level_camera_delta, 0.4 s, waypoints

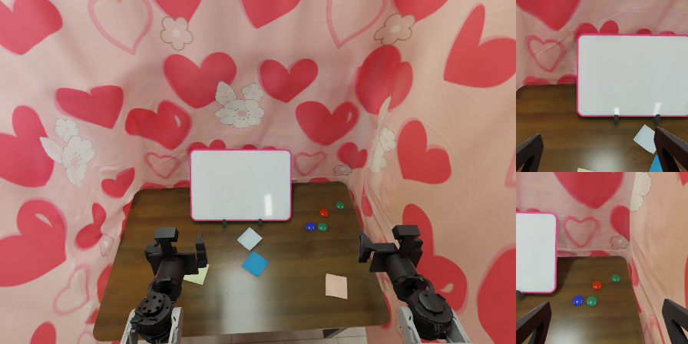R 306 602 288, -1 34 94, 100 -2 1, 89. L -194 613 284, -2 37 93, 100 -2 3, 89. Base. Head 0 51. Camera 976, 0 77 63, 100 0 0

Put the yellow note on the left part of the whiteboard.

R500500500 L500500500 B517509500
